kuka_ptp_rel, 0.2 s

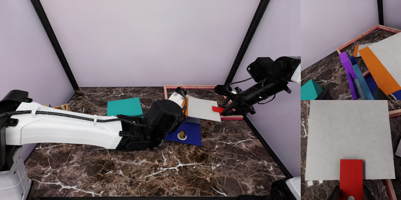R joints 7 84 75 -68 -31 -69, 287 -297 202, 16 53 -83, 97 -26 2, 28. L joints -74 113 82 9 -48 2, 276 -77 233, 89 -38 -26, -45 -84 -30, 59. Camera -89 1 581, 76 1 -65, 0 -100 -1

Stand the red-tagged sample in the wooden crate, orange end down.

R: PTP_REL {A1 0.54, A2 -1.37, A3 3.69, A4 -3.01, A5 1.00, A6 4.27}
R: GRIP(0.0)
L: PTP_REL {A1 -1.28, A2 -1.09, A3 -1.86, A4 3.12, A5 -1.84, A6 9.45}
L: GRIP(59.8)
